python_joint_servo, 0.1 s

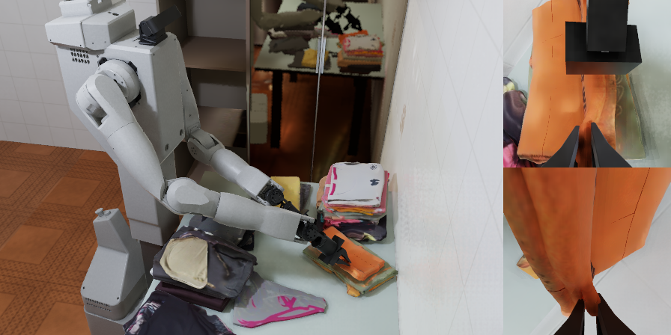R joints -46 -16 52 41 75 13 22, 856 -135 102, 70 21 -69, 40 69 61, 9. L joints 18 -2 -28 -70 -27 42 4, 708 -41 104, 77 -7 -63, -48 -72 -50, 10. Camera 962 -1461 1389, -27 78 -56, 94 33 0
right.servo_j([-0.805, -0.275, 0.899, 0.713, 1.304, 0.222, 0.381])
right.gripper.move(0.009)
left.servo_j([0.310, -0.038, -0.497, -1.227, -0.470, 0.733, 0.074])
left.gripper.move(0.010)

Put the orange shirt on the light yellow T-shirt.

right.servo_j([-0.801, -0.285, 0.886, 0.747, 1.293, 0.216, 0.407])
right.gripper.move(0.000)
left.servo_j([0.311, -0.031, -0.500, -1.253, -0.472, 0.745, 0.082])
left.gripper.move(0.000)
